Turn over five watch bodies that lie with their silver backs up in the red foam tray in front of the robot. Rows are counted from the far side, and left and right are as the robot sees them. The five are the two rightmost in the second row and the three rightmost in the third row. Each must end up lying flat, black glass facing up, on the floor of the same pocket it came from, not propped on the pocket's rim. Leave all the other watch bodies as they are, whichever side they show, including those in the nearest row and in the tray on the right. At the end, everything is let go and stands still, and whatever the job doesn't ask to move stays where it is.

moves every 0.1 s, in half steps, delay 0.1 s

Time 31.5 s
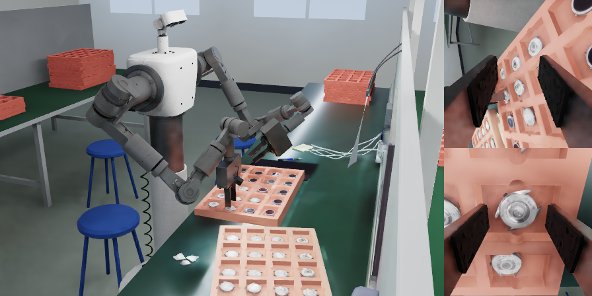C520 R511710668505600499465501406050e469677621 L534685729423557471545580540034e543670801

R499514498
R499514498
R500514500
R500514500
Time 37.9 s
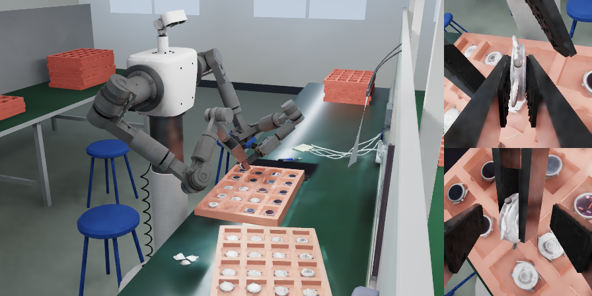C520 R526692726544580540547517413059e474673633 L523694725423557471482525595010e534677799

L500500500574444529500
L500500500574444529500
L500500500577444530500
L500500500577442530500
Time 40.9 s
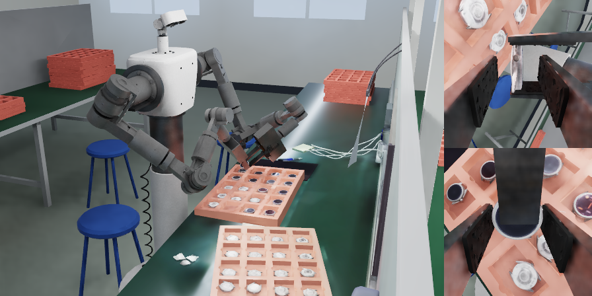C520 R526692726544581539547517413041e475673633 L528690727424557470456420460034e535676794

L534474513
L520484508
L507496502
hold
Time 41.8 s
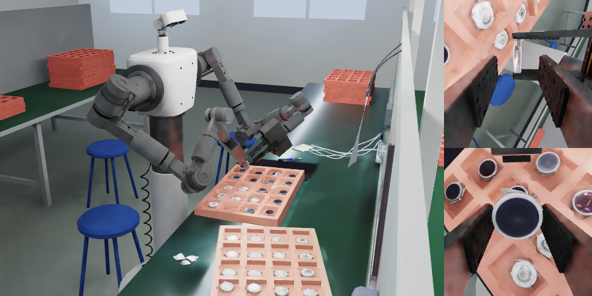C520 R526693724543582537543518411041e474673632 L534686729424557470455420460034e540672795

R488548368488546536500e486512479
R474552346485556541500e482514475
R456548342484560544500e480516473
R439540350483558542500e480514473
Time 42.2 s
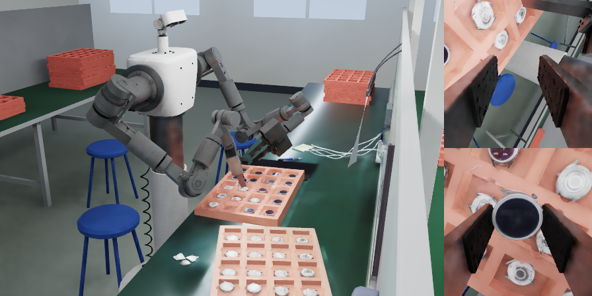C520 R522703695529594516503515401041e472675628 L534686729424557470455420460034e540672795

R435528368486550537500e480514475
R444516399489540529500e484510480
R464508443493524517500e491506488
R486502479496508508500e499502496
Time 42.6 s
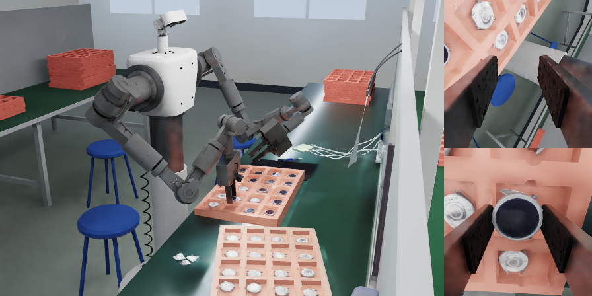C520 R511708670507600500467503406041e468678624 L534686729424557470455420460034e540672795

R499500496
hold
hold
hold
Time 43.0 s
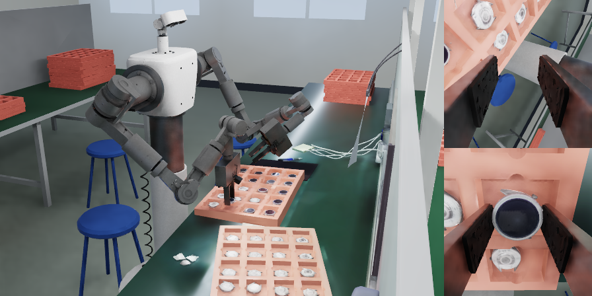C520 R509709669505600499465501406041e468678624 L534686729424557470455420460034e540672795

R499510498
R501522497
R501524497
R502520499
R502518499
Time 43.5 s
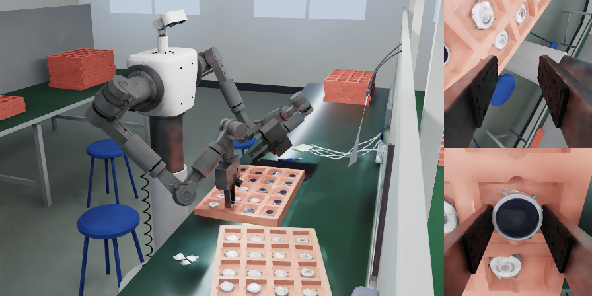C520 R510712669505600499465501406041e466679623 L534686729424557470455420460034e540672795

R500516500
R499514498
R500512500
R502510499
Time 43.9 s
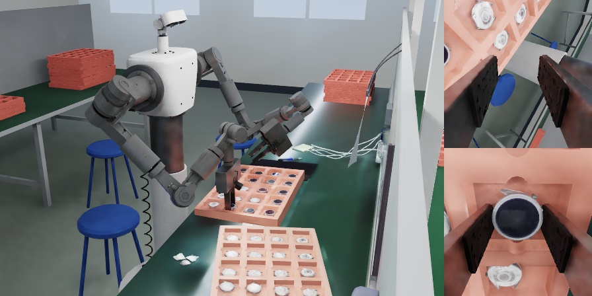C520 R510715669505600499465501406041e465680622 L534686729424557470455420460034e540672795

R502508499e500500489
R500506500
hold
R500500500500500500514
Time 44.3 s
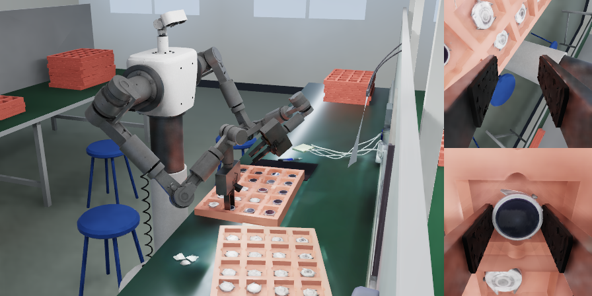C520 R510717669505600499465501406041e464681621 L534686729424557470455420460034e540672795

R500500500500500500511
hold
hold
hold
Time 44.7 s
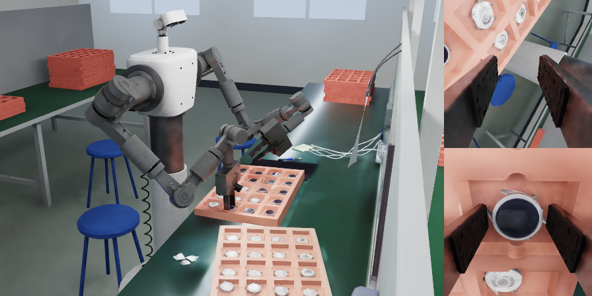C520 R510717669505600499465501406052e464680621 L534686729424557470455420460034e540672795

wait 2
R499488498
R499476498
R498452501
R497432503
R499458503
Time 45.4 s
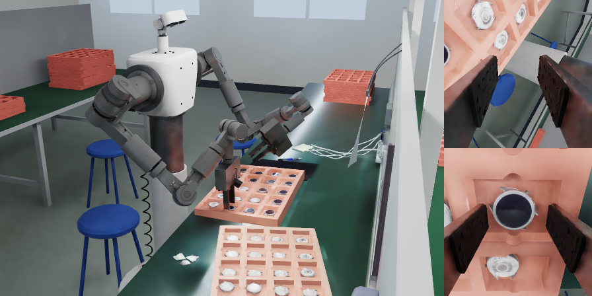C520 R509710668504600499465500406052e467679622 L534686729424557470455420460034e540672795

R501488502
hold
hold
R513500508e506496504
R544502529503500501500e522484520
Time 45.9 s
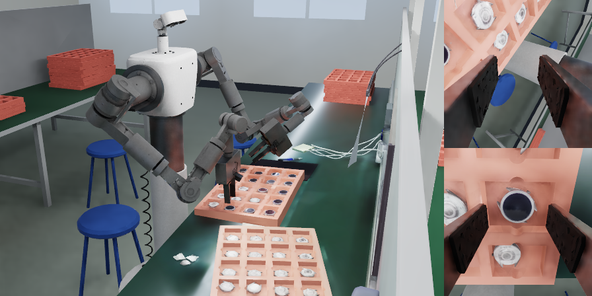C520 R510706669505600499465501406052e471676624 L534686729424557470455420460034e540672795

R576504551e537470538
R593504562e547458549
R591508563e546456551
R578508551e538460546
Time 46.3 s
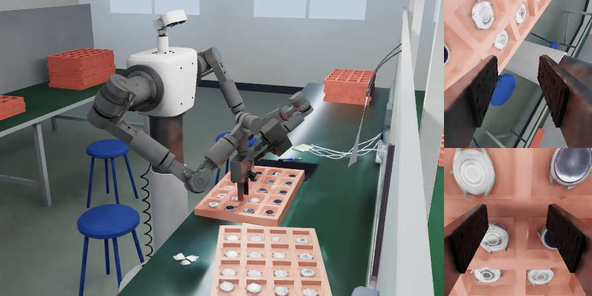C520 R526708679504600500465502406052e477670631 L534686729424557470455420460034e540672795

R547506530497500499500e522474530
R517500511e509490512
R503498503
hold
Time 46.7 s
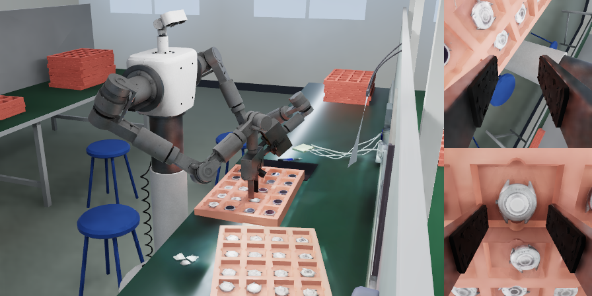C520 R534708685505600499465501406052e482665637 L534686729424557470455420460034e540672795

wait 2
R506506498
R511512494
R507514495
R503514497
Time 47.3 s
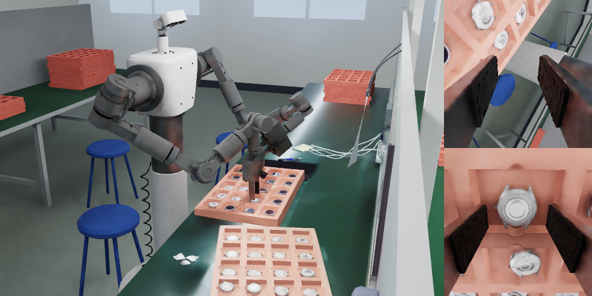C520 R535710684505600499465501406052e482665637 L534686729424557470455420460034e540672795

R502514499
R500514500
R500514500
R500514500
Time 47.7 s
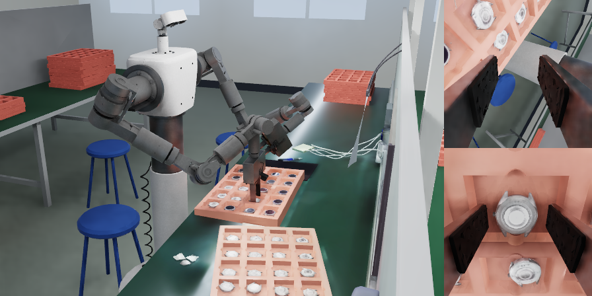C520 R536712684505600499465501406052e482666636 L534686729424557470455420460034e540672795

R500512500
R500512500e502500489
R500508500e504498488
R502506499
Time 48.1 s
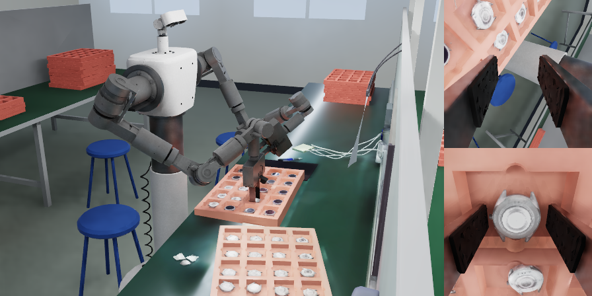C520 R536716684505600499465501406052e481667635 L534686729424557470455420460034e540672795

R502502499500500500483
R500500500500500500483
R498500501500500500493
R500500500500500500494
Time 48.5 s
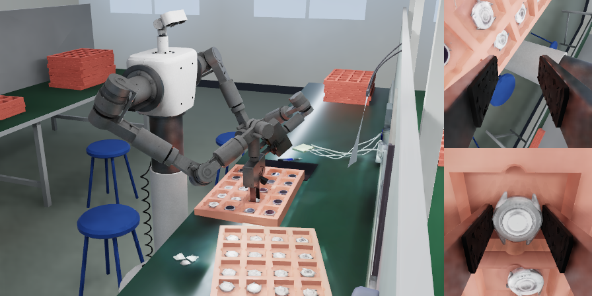C520 R536716684505600499465501406041e481666635 L534686729424557470455420460034e540672795

R500500500500500500494
R498488501500500500504
R498476501
R498452501
R498430501
R498456501
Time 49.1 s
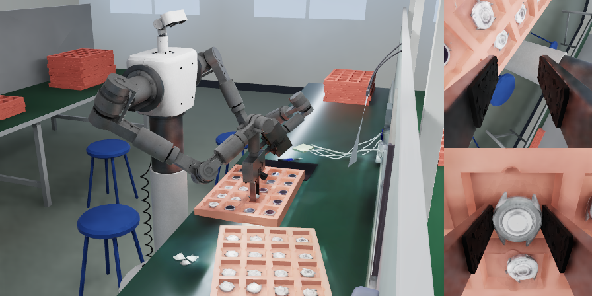C520 R535709683504600499465500406041e483664635 L534686729424557470455420460034e540672795

R501488502
hold
hold
hold
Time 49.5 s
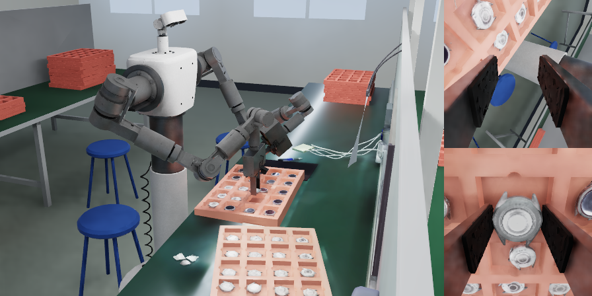C520 R536705684505600499465501406041e485663635 L534686729424557470455420460034e540672795

R504500516504492492500e495506498
R514494557509466473500e483518495
R513482608515438452500e472532493
R488464649519422442500e463540492
R455446665521418441500e461540491
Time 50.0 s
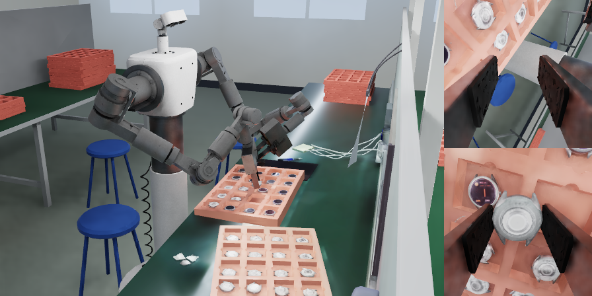C520 R538701701529595513500514401041e481667634 L534686729424557470455420460034e540672795

R430446649520428448500e465534491
R440462594512454468500e476522494
R476488532505484490500e491508499
R494500506
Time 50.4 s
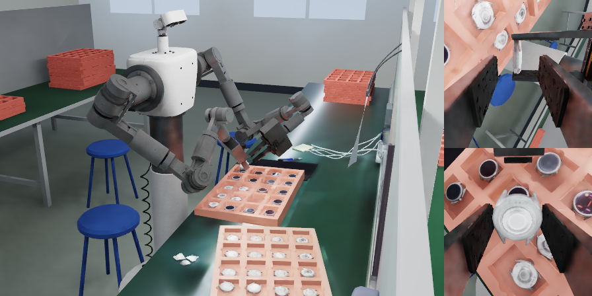C520 R526692726544581539546517413041e475673633 L534686729424557470455420460034e539673795

hold
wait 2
L476518494e482514498
L436550481e445540496
L426554478e437544497
